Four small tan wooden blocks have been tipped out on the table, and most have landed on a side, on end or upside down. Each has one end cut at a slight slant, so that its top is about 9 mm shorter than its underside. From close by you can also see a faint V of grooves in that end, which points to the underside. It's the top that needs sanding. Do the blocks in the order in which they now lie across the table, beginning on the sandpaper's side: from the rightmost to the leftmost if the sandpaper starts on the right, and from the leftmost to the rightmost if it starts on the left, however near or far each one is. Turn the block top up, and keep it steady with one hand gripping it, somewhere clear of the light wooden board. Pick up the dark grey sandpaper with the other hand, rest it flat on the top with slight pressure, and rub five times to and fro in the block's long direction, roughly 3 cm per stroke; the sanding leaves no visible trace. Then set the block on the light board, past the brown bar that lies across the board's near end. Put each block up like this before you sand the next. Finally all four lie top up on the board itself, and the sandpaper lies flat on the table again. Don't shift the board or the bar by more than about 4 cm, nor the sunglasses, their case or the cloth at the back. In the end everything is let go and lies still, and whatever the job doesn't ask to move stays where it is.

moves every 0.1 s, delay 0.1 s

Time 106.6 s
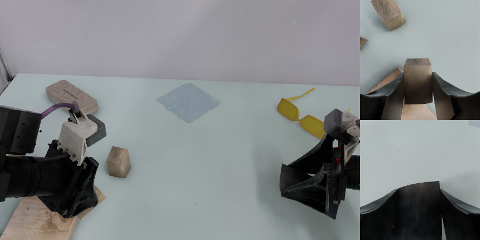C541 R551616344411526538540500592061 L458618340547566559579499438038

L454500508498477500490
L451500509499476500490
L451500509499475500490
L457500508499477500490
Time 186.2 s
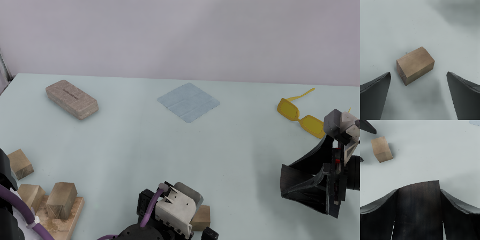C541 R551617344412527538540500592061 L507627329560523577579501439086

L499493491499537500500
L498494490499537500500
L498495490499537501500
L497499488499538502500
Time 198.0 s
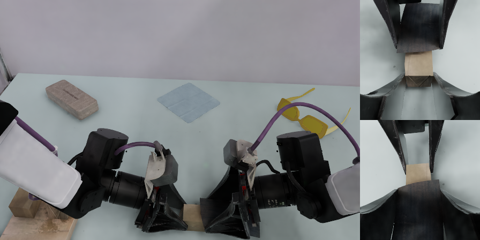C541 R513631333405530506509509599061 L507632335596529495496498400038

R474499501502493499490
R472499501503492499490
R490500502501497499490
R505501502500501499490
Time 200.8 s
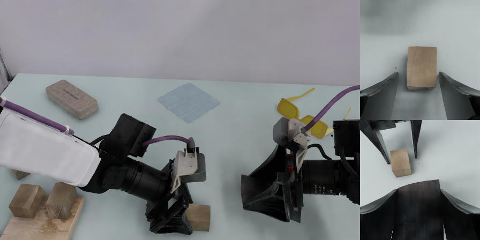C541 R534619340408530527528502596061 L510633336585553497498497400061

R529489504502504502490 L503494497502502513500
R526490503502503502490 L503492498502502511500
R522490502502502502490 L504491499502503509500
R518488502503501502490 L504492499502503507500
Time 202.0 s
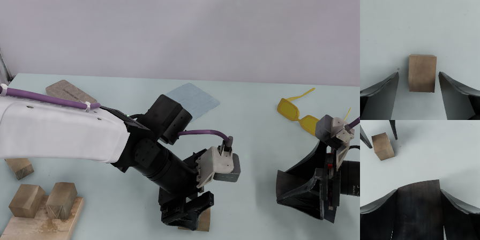C541 R550620343413530538541503591061 L513630336567574498498499400061

R504487504504498502490 L502503496499503502500
R502487504504498503490 L503502498
R502488504503498503490 L504501498
R502488504503498503490 L505500499
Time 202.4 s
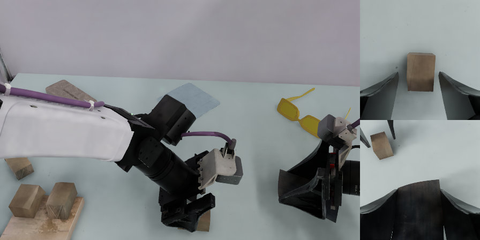C541 R550619343412529538541502591061 L512631335565576497497499400061

R502489504503498502490 L504499499
R501492502 L504498499
R500497499 L503498499
L502499498
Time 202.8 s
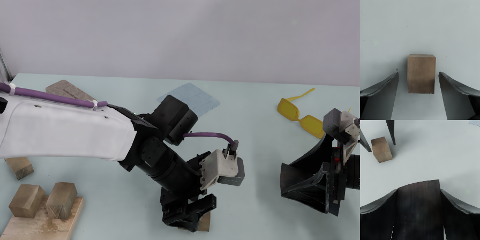C541 R551617344411527538539500592061 L513631335565576497496499400061

L502499498
L501499498
L501499499
hold
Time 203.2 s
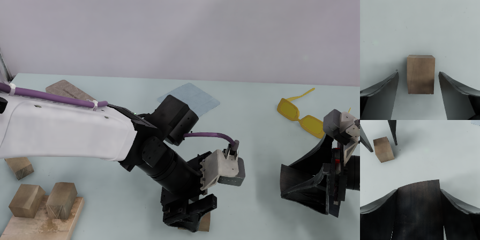C541 R551617344411527537539501592061 L513631335565576496495499400061

hold
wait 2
L502500500500501500500
L505500499500502500500
L506501499
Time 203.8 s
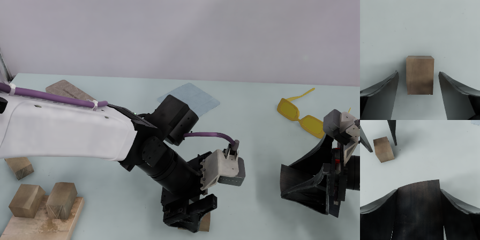C541 R551617344411527537539501592061 L513631335566575496495499400061

L505501498500503501500
L503502498
hold
hold
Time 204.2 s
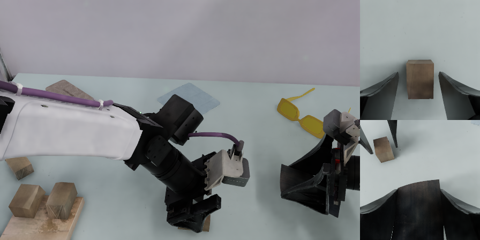C541 R551617344411527537539501592061 L515631335565575494493499400061

hold
hold
hold
hold
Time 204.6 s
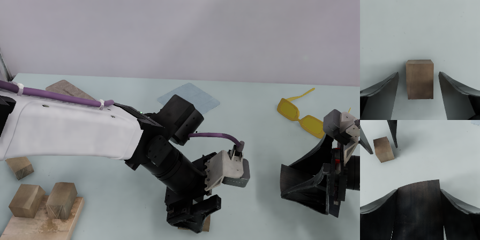C541 R551617344411527537539501592061 L515631335565576494492498400061

hold
L500500501501500500460
L500500501501499500460
L500500500501499500460
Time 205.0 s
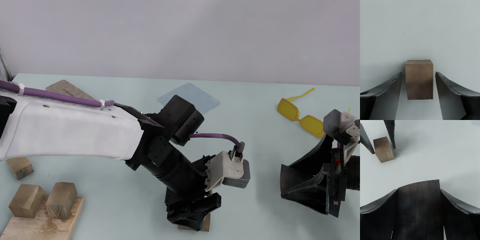C541 R551617344411527537539501592061 L515631334565576494492498400044

L500500501501499500463
L499500501501499500463
L499500502501499500463
L498493501500498500490
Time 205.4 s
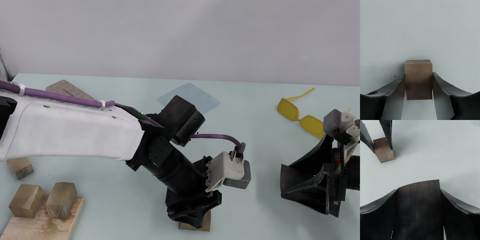C541 R551617344411527537539501592061 L515631334565576493492498400038

L497487501499497501490
L495476503500492500490
L493466506501487499490
L484462505502480498490
L475461503502475497490
L461471499501473498490
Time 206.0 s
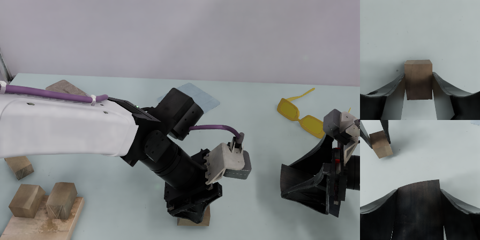C541 R551617344411527537539501592061 L513624334565576501503499400038

L454481499500472498490
L459488504501476499490
L458490505501476499490
L458489505502476498490
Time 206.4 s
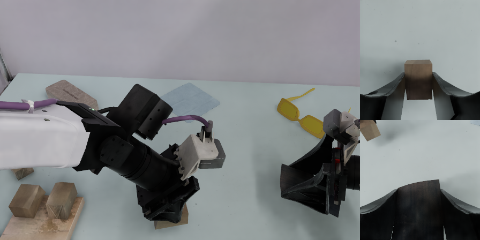C541 R551617344411527538539501592061 L502621332564576512522497402038

L458490502502478498490
L454487503503477498490
L454486503503476498490
L457490502502478499490
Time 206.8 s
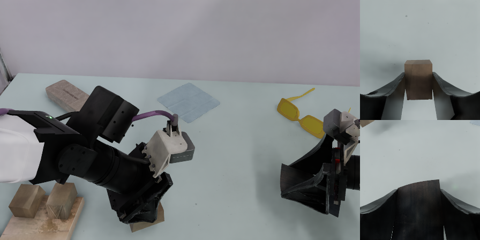C541 R551617344411527538539501592061 L490618331561575524540497408038

L454491501502477499490
L452493500501477500490
L454496497500478500490
L452495496500477500490
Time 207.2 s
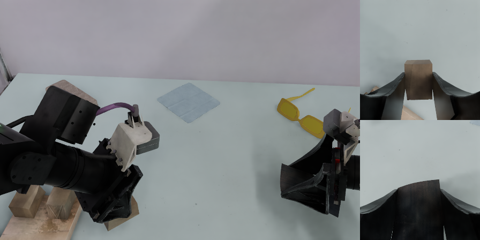C541 R551617344411527538539501592061 L478615332557573538556499417038

L450496494499477500490
L453499493498479501490
L451499492498478501490
L451500491498478501490
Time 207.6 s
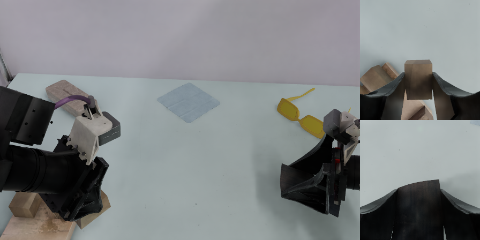C541 R551617344411527538539501592061 L465611332549572549571499430038

L454502490498479501490
L452500491498478501490
L452500491498478501490
L455501492498479501490
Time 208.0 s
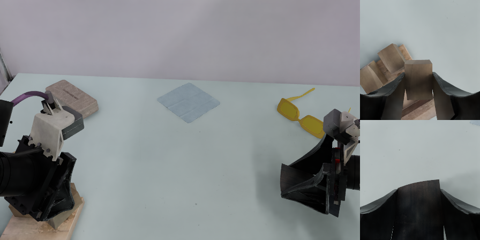C541 R551617344411527538539501592061 L452609331540571559583500444038

L453502492499477501490
L453502492499476500490
L461504493499479500490
L464507494499478500490
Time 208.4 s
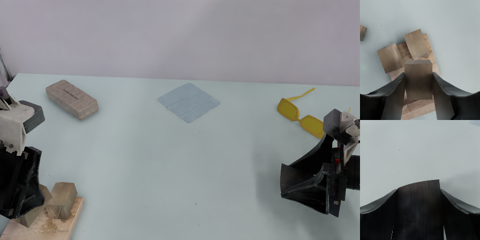C541 R551617344411527538539501592061 L437607331525569568594500466038

L469511494500478500490
L471512494500479500490
L475513496500481500490
L481511499501485500490
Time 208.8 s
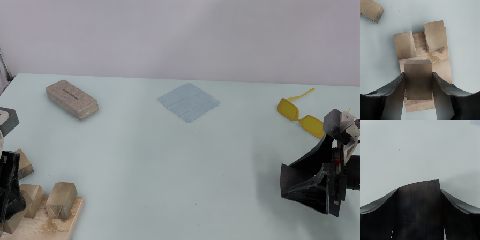C541 R551617344411527538539500592061 L430610329514570569598499481038

L486513500501488500490
L487511500501489501490
L488509502502491501490
L490507504503493501490
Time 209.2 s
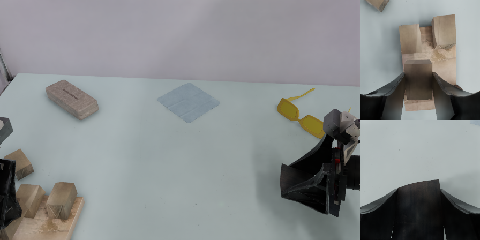C541 R551617344411527538539500592061 L429613328510572568599499486038

L491507504504494501490
L492507504504495501490
L492506504503495501490
L492503505504495501490
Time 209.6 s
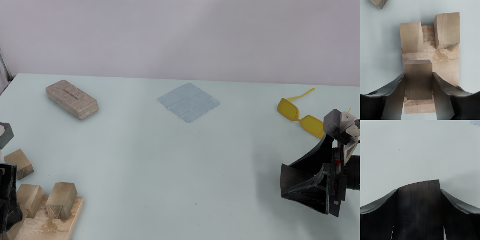C541 R551617344411527538539500592061 L429616327510572569599499487038

L492501505503495501490
L492501504503495501490
L492501503502495501490
L492501503502495501490
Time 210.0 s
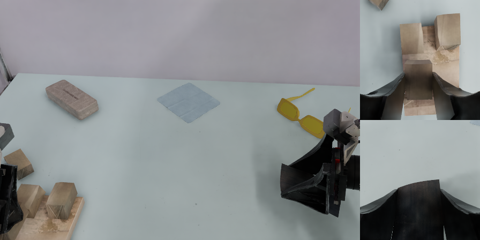C541 R551617344411527538539500592061 L429616328509571569599499488038

L492501502502495501490
L493501502502496501490
L495500501502497500490
L497499501
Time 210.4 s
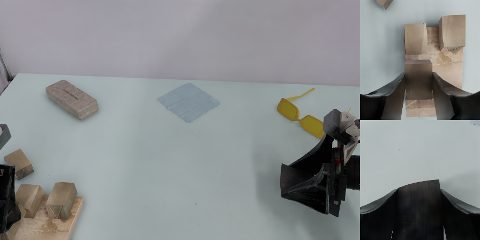C541 R551617344411527538539500592061 L427617328506571570600500491038

L499498501
hold
hold
hold
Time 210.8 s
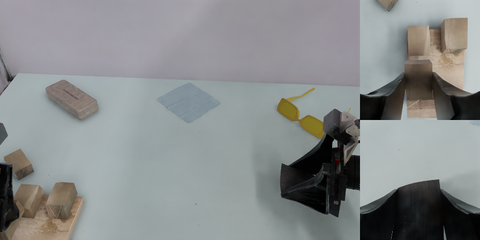C541 R551617344411527538539500592061 L426616329506570572600500492038

hold
L501505501498501500490
L502510503496501500490
L502516503493501500490
L502519503492501499490
L501515502494500500490
L501511502496500500490
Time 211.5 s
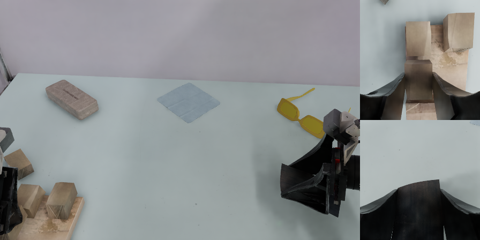C541 R551617344411527538539500592061 L426621329506574566600499492038

L501509502496501500490
L501511500495501500490
L501511499495501500490
L502509500496501500490
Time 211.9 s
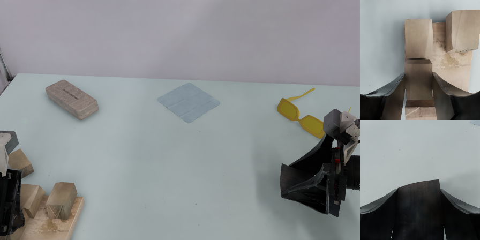C541 R551617344411527538539500592061 L426624329506577563600498493038

L501509501496501500490
L501508500497501500490
L501505500
L502502500
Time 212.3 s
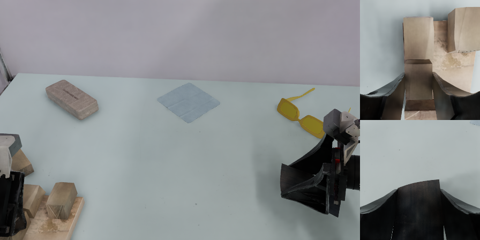C541 R551617344411527538539500592061 L426626329506579561600498493038

L502503499
L501503499
L501503499
L501502498
L501502498
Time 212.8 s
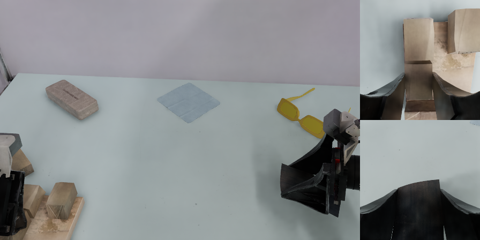C541 R551617344411527538539500592061 L426626330506579562600498493038

L501502498
L501502498
L501502498
L501495504502501500514
L501487511505501500514
L501488511505501500514
L501487511505501500500
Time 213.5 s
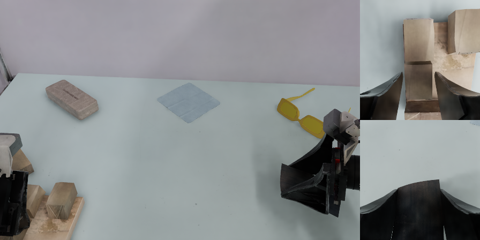C541 R551617344411527538539500592061 L426627330506579561600498493050

L501487511506501500500
L501487511506501500500
L501487511506501500500
L501487511506501500500
L500493505503500500500
L500501498499500500500
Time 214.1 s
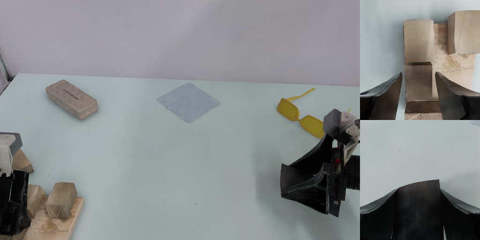C541 R551617344411527538539500592061 L426626331506578562600498493051

L499499489495498499500
L498495482491496499500
L496484486489492499500
L494474492489488500500
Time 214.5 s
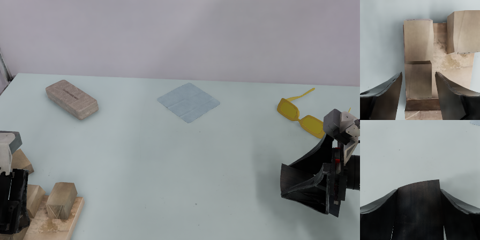C541 R551617344411527538539500592061 L426624330506580560600498493051

L492476500486483500500
L492485503481481499500
L489499505475479498500
L486504506473477497500
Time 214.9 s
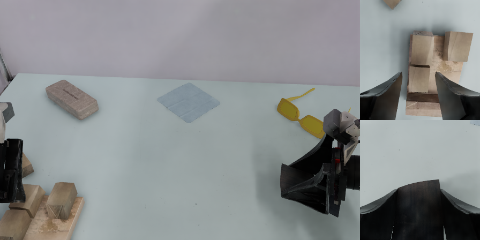C541 R551617344411527538539500592061 L425615336500583555600497504051

L482505511474476497500
L479505514474475496500
L477505518475475495515
L476506518475474494515
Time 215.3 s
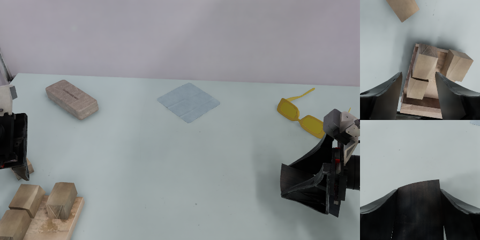C541 R551617344411527538539500592061 L422615347495593537597496523053

L483506504480480496511
L485510502479481495500
L485513502478480493500
L486511501481483495500
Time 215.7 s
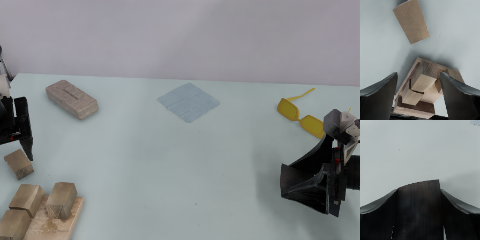C541 R551617344411527538539500592061 L417616357494597522592497540065

L486517501480481493500
L490516493478481491500
L493509496482484492500
L492510495483485492500
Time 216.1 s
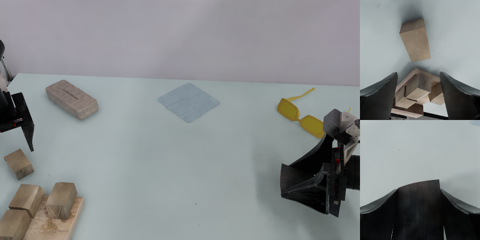C541 R551617344411527538539500592061 L413621365495599510584498554065

L494508488484486492500
L494504492486487493500
L495504492487488494500
L496504487487490495500
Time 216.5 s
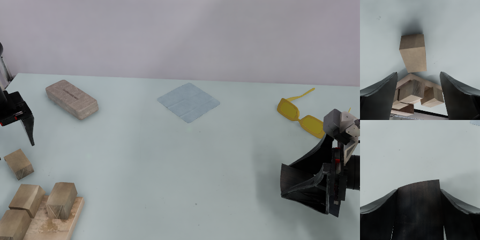C541 R551617344411527538539500592061 L410624370500600503578498563065

L497504485488492495500
L497503485489493495500
L495503487491493496500
L494504489491493496500
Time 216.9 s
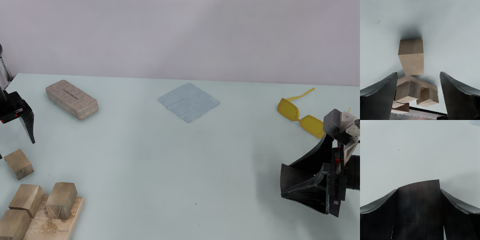C541 R551617344411527538539500592061 L410625371502600501575498566065

L495505488491493496500
L496504487491494497500
L498503484491495497500
L498502482491496497500
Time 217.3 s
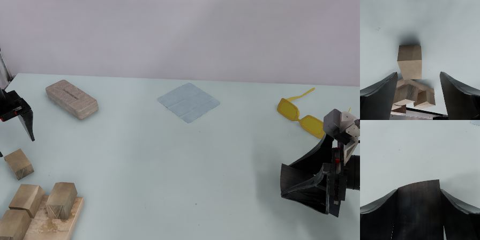C541 R551617344411527538539500592061 L409626373503600500573497568065

L498501483492497497500
L498501483492497498500
L498501483492497498500
L498501485492497498500
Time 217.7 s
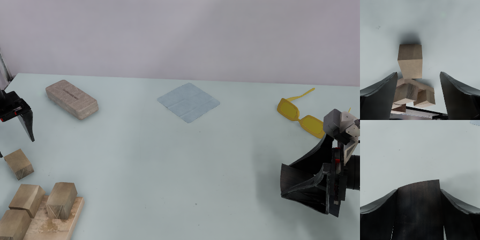C541 R551617344411527538539500592061 L409626373504600499573498569065

L499502488494498498500
L500501492496499499500
L502500496
L502499498
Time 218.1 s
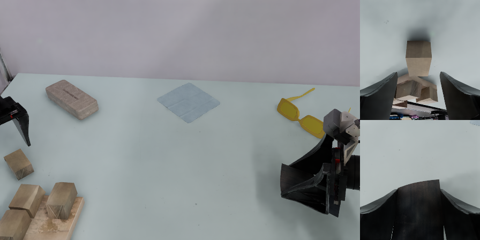C541 R551617344411527538539500592061 L408626370505600494571501571065

hold
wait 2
L501507500
L500513500
L499519500500501500500
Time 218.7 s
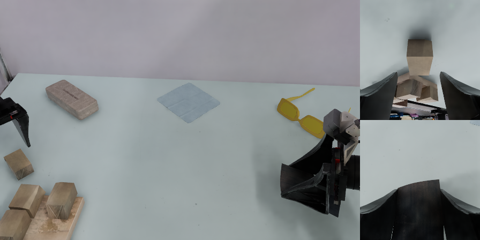C541 R551617344411527538539500592061 L408627368506599492571502571065

L498520504
L498517507504501501500
L498516506503502501500
L498511506503502501500
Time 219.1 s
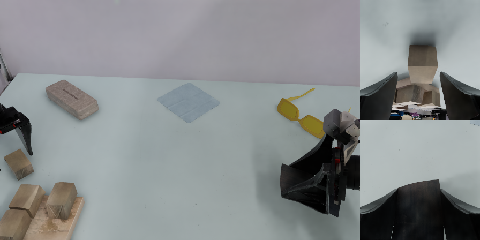C541 R551617344411527538539500592061 L408632367506599490571503571065

L498506506504501501500
L498505505503501501500
L498504504
L498501505503502501500
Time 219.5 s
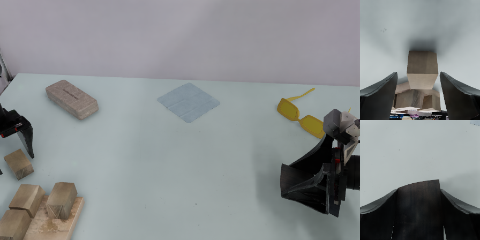C541 R551617344411527538539500592061 L408634367506599490571503571065

L498501505503502501500
L499501504502501501460
L499500502501501500460
L499500500501501500460
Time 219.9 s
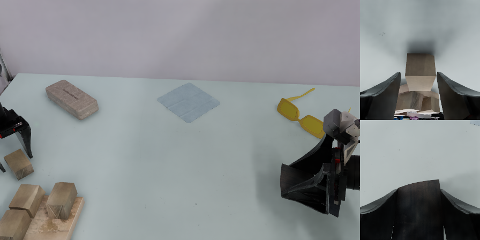C541 R551617344411527538539500592061 L408634369505600492571502571038

L499500500500501500463
L500500500500501500463
L500500500500501500463
L498493500500501501490
